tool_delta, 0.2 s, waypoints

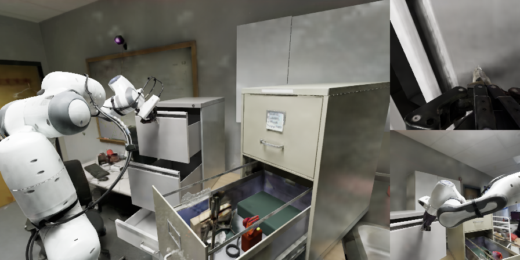R -242 212 1103, 36 70 61, -59 68 -44, 0. Camera 806, -1 24 97, 100 4 0

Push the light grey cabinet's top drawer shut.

R473439564498496503500
